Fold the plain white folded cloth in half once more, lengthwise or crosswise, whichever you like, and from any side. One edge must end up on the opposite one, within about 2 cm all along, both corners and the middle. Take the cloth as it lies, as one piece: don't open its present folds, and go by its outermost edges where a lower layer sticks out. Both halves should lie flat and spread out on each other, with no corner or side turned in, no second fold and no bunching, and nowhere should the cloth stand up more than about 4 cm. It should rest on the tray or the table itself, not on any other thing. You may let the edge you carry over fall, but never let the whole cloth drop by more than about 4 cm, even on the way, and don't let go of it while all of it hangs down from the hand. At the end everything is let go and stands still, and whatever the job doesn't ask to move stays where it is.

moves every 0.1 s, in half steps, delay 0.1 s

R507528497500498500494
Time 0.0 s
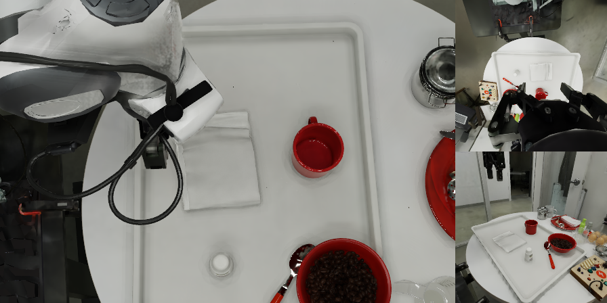C574 R481697315499600497497503600084e369611279

R514558492500498500494
R521584488502496499495
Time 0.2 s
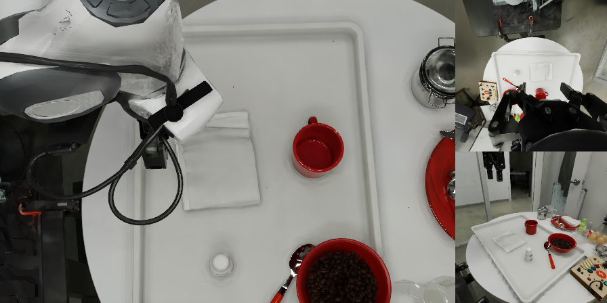C574 R481698315499600497497503600081e370611279

R521580488
R523582484500494500494
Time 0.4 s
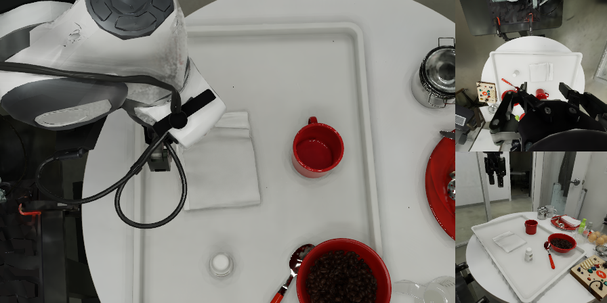C574 R482704314499600498497502600078e372611280

R526582482502494499494
R529588479500492497500
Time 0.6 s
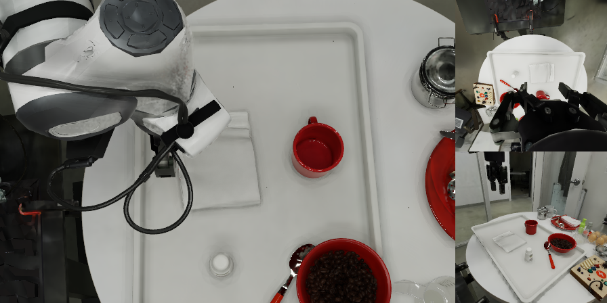C574 R483710314498600498497502600075e375610280

R525574480500494497500
R525578480499494498494
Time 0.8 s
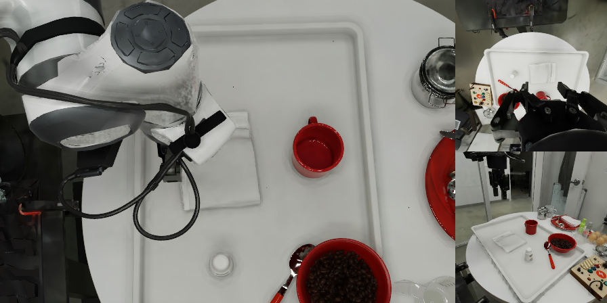C574 R485716313499600499496501600072e378610280

R528580480499492498494
R529588479499492498500
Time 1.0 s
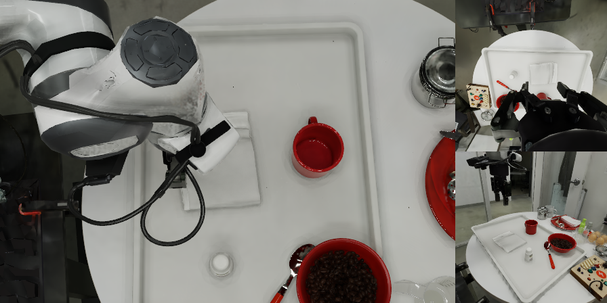C574 R486722312499600499495501600069e381610281

R526576482499492498500
R528578480500492497494
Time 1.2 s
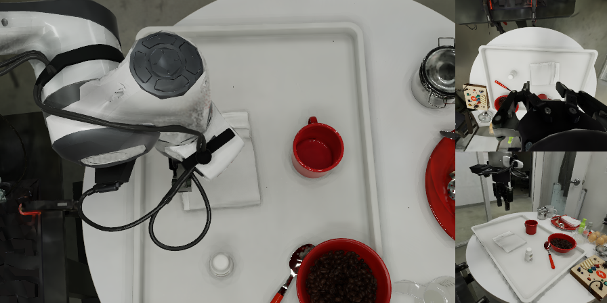C574 R487728312499600499494501600066e386610281

R529582482500492497494
R529590479500492497500
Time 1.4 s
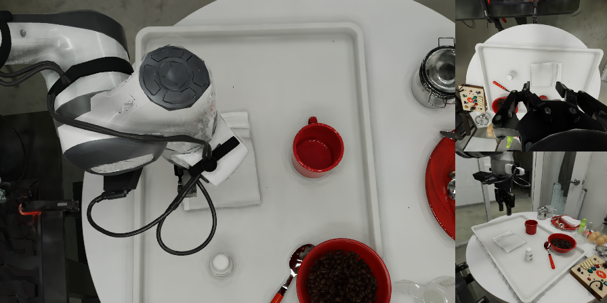C574 R488733311498600499494501600065e389610282

R525576480499492498500
R528580480499492498494
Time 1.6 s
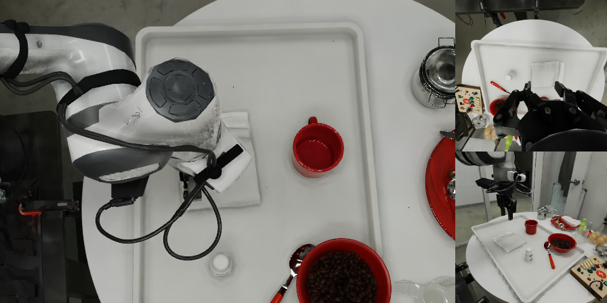C574 R490740310499600499493501600061e395611282

R529582482500492497494
R532590479500492497495
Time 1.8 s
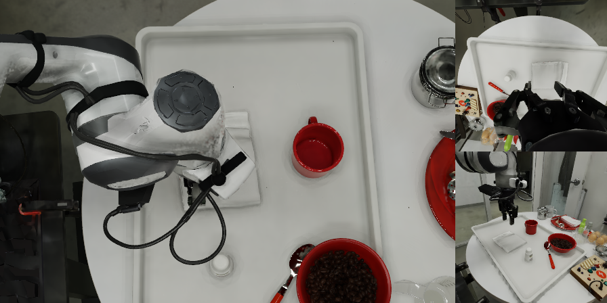C574 R491746309499600499492501600057e400612283

R526576482500494497500
R528580480499494498494
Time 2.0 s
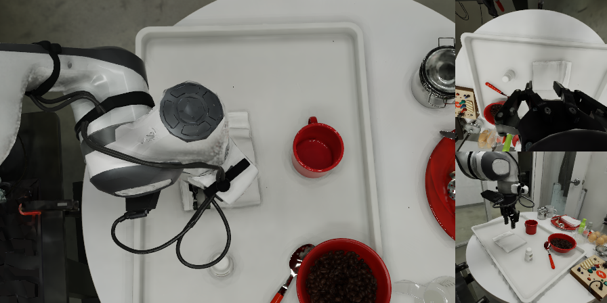C574 R493752308499600499491501600055e405613283

R532584482499492498494
R535588483500492497494
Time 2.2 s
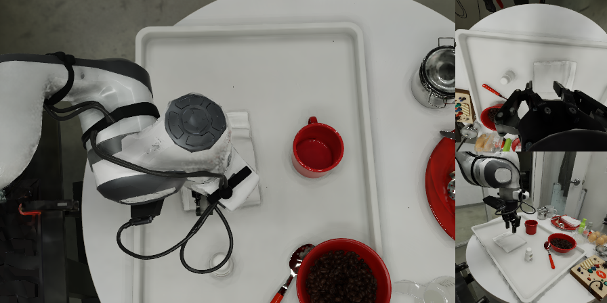C574 R493758307499600499490501600051e410615283

R534576485502492499500
R536570487502494499494
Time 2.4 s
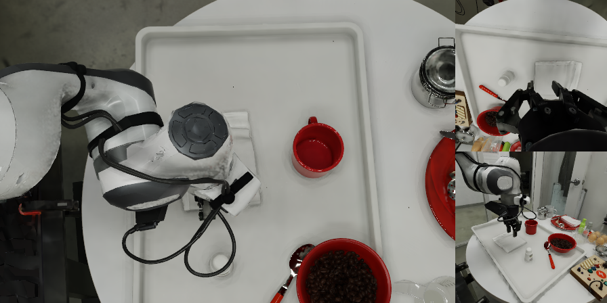C574 R494764306499600499489501599048e415617284

R536560487500494500494
R534552488500494497500
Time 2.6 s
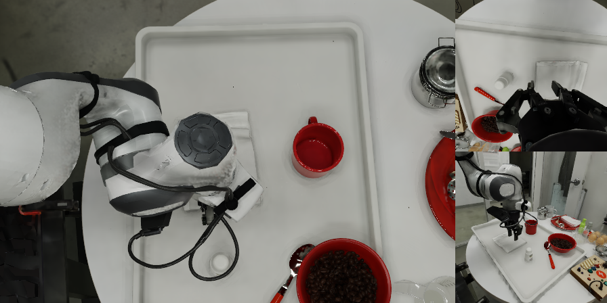C574 R495769306499600500489500599045e420619284

R532546489500494497500
R528538490500494497500
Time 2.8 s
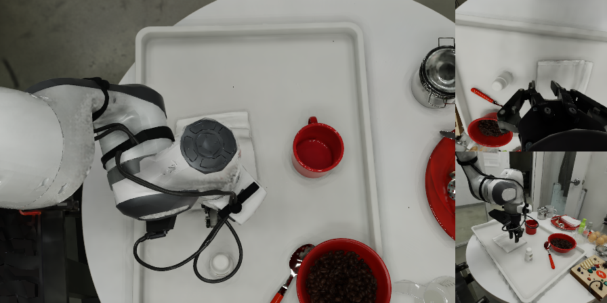C574 R496773305499600500489500599043e424622284

R525532490499494498500
R524526491499494498500
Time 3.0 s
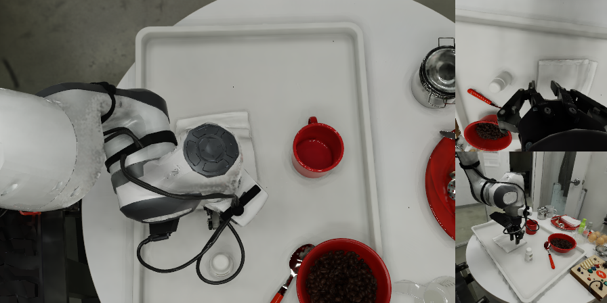C574 R497776305499600500488500599043e426623284

R524522491500494497500
R524520491500494497500
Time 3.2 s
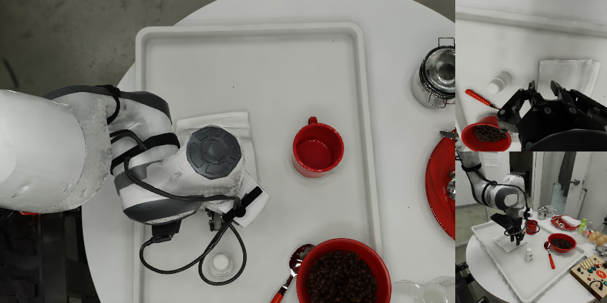C574 R498777305498600500488500599043e428624284

R522520490500494497500
R521518491499494496500
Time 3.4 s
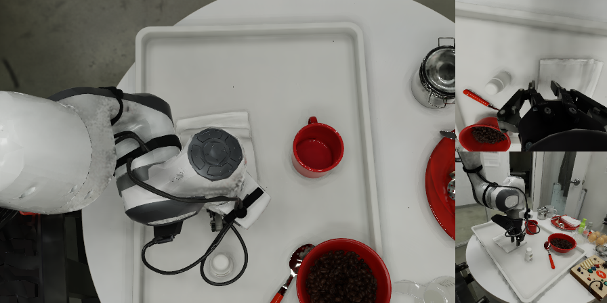C574 R498779305499600500487500599043e429625284

R519512492499494496500
R518508493
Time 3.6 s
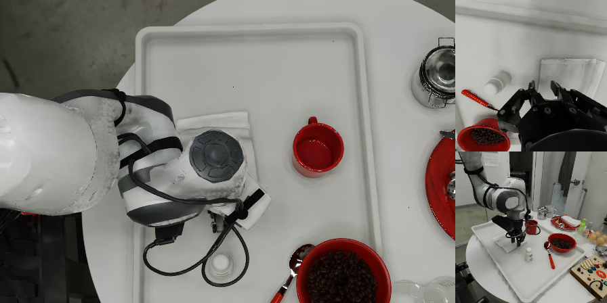C574 R498780304499600500487500599043e430626284

R516504495
R516500495
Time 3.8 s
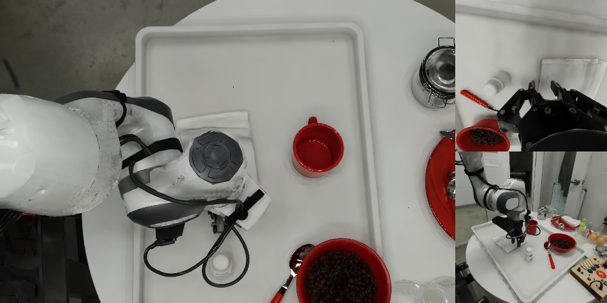C574 R498781304499600500487500599043e431626284

R516500495
R516500495
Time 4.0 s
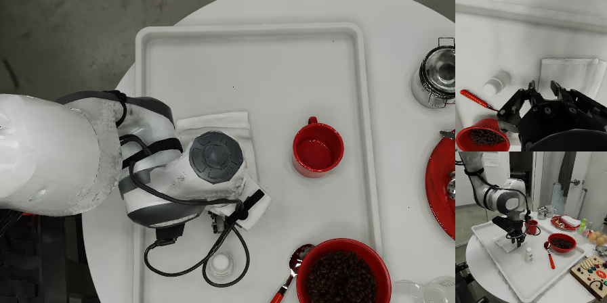C574 R499780304499600500487500599043e431626284

R513500494
R509502495
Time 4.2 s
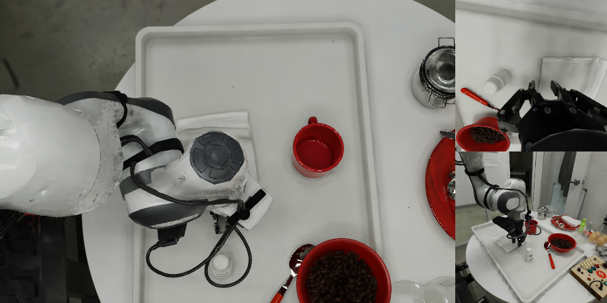C574 R500780304500600500486500599043e431626284

R503502498
hold
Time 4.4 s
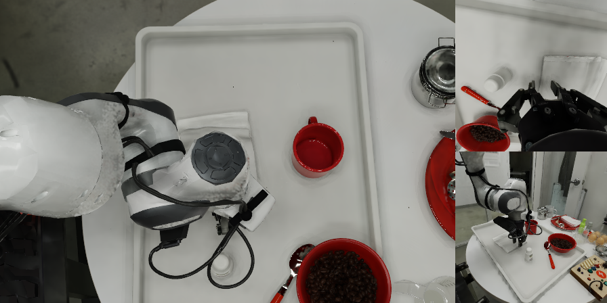C574 R501780304500600500485500599043e431627284

hold
hold
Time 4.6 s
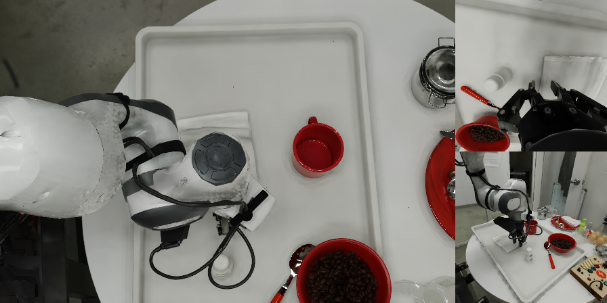C574 R501781303500600500485500599043e432627284

hold
R498504501
R498510501
R498514501
R498520501
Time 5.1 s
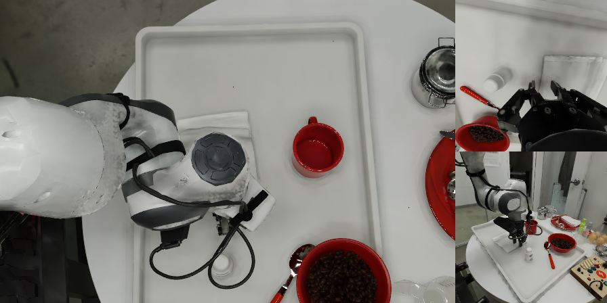C574 R501781304500600500485500599043e432627284

R500522500
R501522502
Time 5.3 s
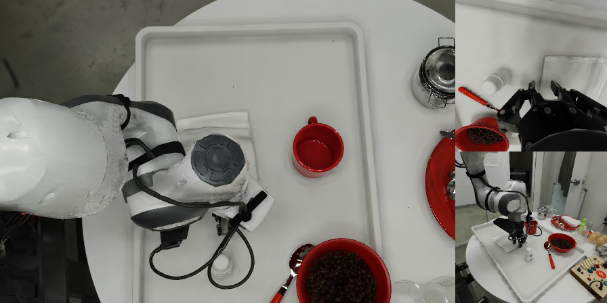C574 R500782304500600500484500599043e433628284

R501522502
R502522503
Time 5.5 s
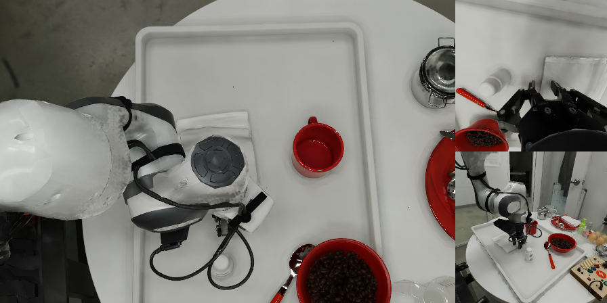C574 R500784303500600500484500599043e434629284

R502522503
R502522503
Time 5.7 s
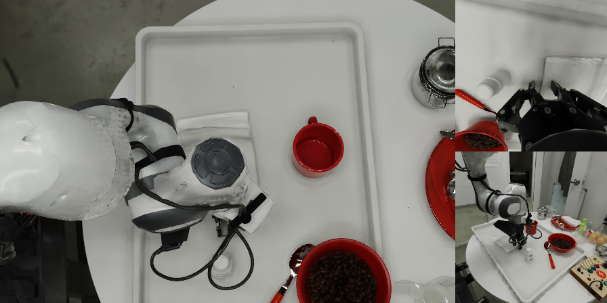C574 R500785303500600500484500599043e435629285

R500500500
R500500500500500500500
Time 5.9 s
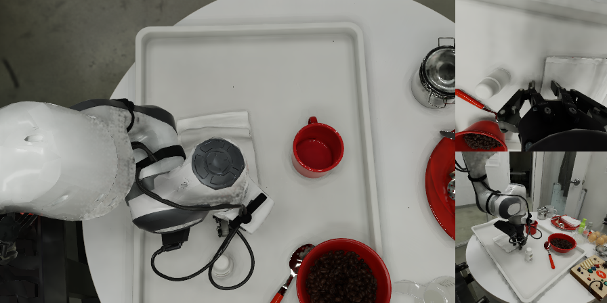C574 R501785303501600500484500599043e435630285

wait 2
R497502500500500500492
R497504500500500500492
R497504500500500500460
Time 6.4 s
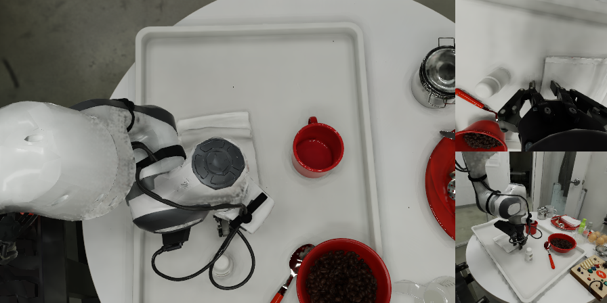C574 R501785304501600500484500599038e435630285

R495506497500500503466
R493506498500500503469
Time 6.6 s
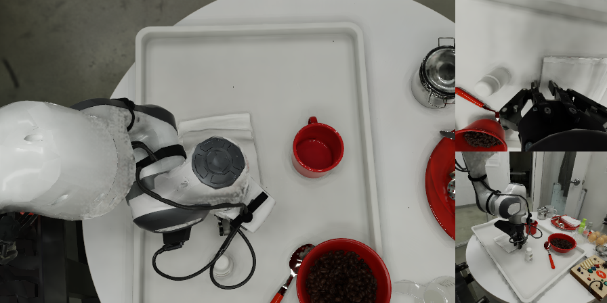C574 R501785304502600500484500599027e435630285

R491508495500500503479
R488510497500500503488
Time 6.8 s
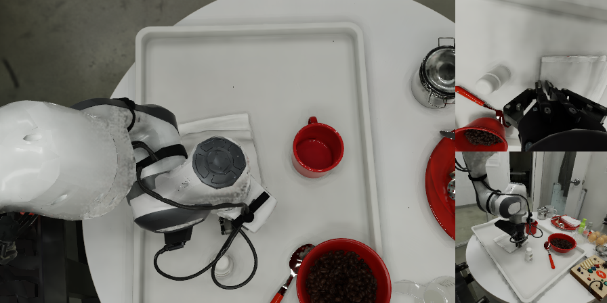C574 R502785304502600500484500599011e435630285

R486510498500500503491
R487508500500500503491
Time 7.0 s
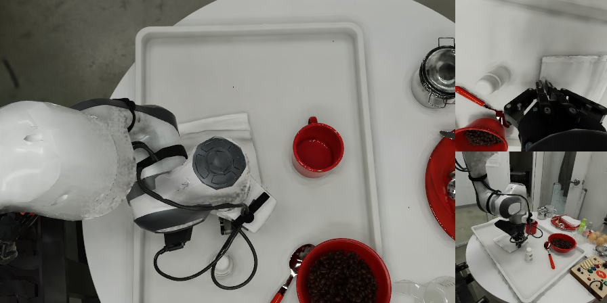C574 R502785304502600500484500599009e435630285

R489508499500500503491
R489508499
R489508499
R489508499
R489508499
R488466507486500501491
R485426517470500498491
R481392546456502497491
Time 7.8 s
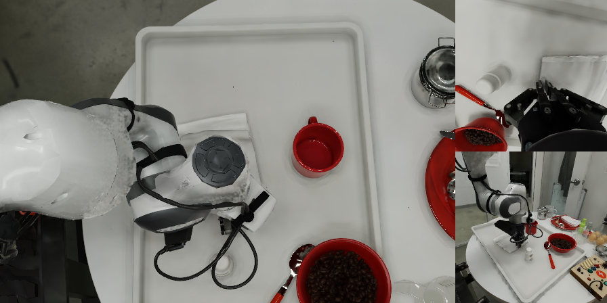C574 R502785303502600498482503598009e434629286

R482362581448506493491
R489380573461508490491
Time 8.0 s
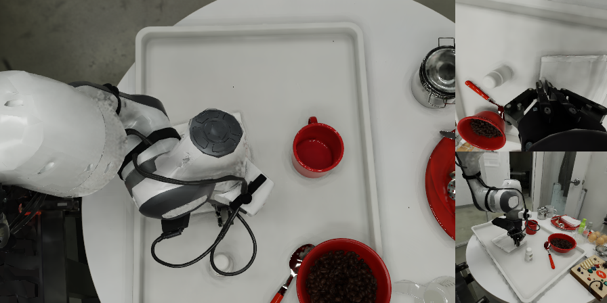C574 R500780306501599486480514597009e430627291

R494406563470508491491
R497438541477508490491
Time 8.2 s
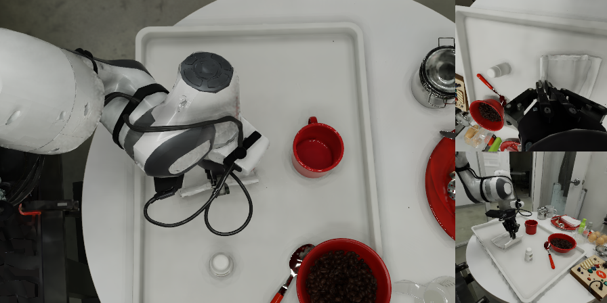C574 R499772314503597476480524595009e424624296

R500458526479510493491
R502466524482508494491
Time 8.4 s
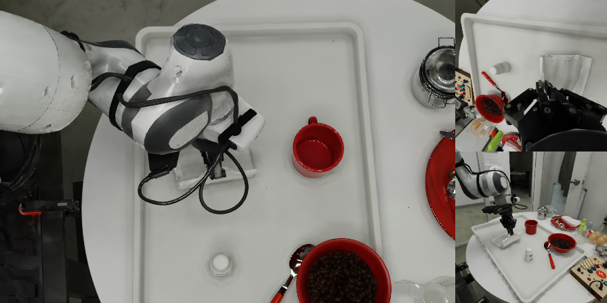C574 R498769317504596471481529594009e422623298

R503470526485508494491
R506472526488508494491
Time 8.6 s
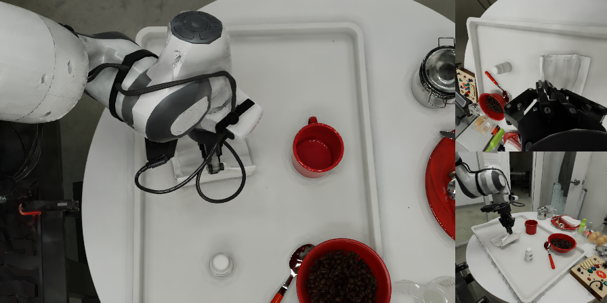C574 R497768319505594467481533593009e421623299

R506476523488508494491
R506478523489506493491
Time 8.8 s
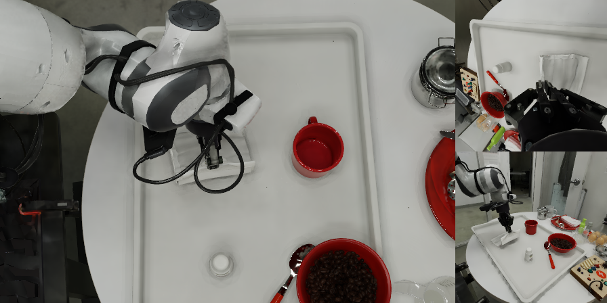C574 R497766320505594465482535592009e420623300

R506480523491506495491
R506480523491506495491
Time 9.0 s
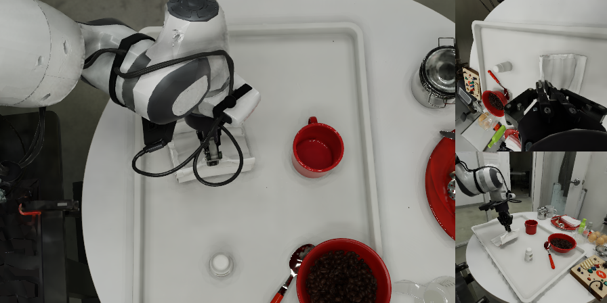C574 R497766321506593463482537591009e420623301

R505480519492506496491
R506482513493506495491
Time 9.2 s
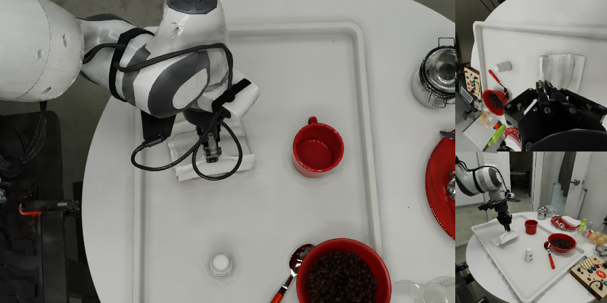C574 R497766323506592462482539590009e420623302

R506484511495506497491
R506484508496506495491
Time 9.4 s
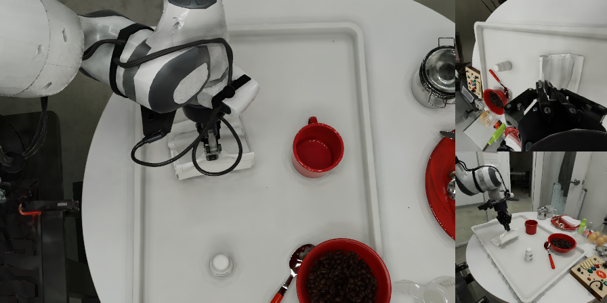C574 R497765323506592461482539590009e420624302

R506484508496506495491
R505484506496506495491
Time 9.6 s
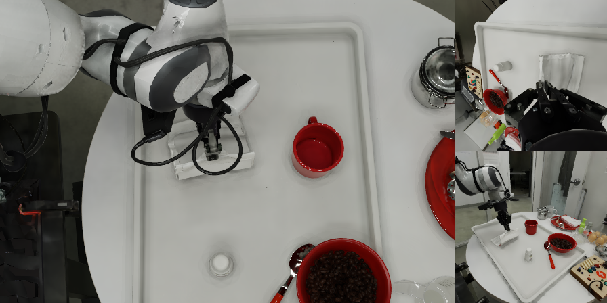C574 R497765323506592461482540590009e420624303

R505486506498506497491
R502490506
